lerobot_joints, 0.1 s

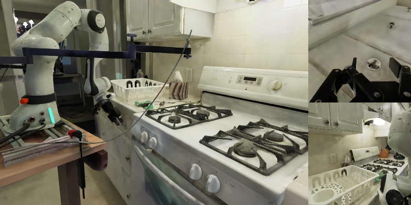R joints 9 46 7 -127 -87 132 104, 447 14 -122, 20 -64 -74, 18 77 -61, 63. Camera -278 -930 323, 73 64 -25, 66 -75 1
{"j1.pos": 8.8, "j2.pos": 45.6, "j3.pos": 7.0, "j4.pos": -126.9, "j5.pos": -87.3, "j6.pos": 131.9, "j7.pos": 104.4, "grip.pos": 75}

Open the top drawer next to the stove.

{"j1.pos": 9.0, "j2.pos": 48.7, "j3.pos": 5.8, "j4.pos": -123.7, "j5.pos": -89.4, "j6.pos": 131.7, "j7.pos": 106.0, "grip.pos": 75}
